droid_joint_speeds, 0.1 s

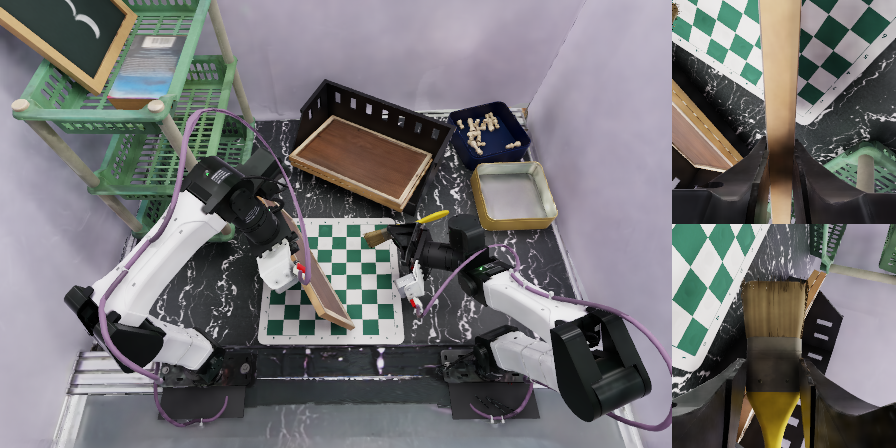R joints 21 64 19 12 -43 -111, 263 -108 124, 34 86 -38, 15 35 92, 37. L joints -39 81 93 -91 17 113, 193 126 246, -3 -34 -94, -45 84 -30, 14. Camera -183 15 948, 50 1 -86, -1 -100 -2

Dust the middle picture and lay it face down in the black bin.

[-0.39, -0.03, -0.13, 0.01, -0.16, 0.01, 1.00, 0.05, -0.04, -0.03, 0.17, -0.01, -0.04, 1.00]
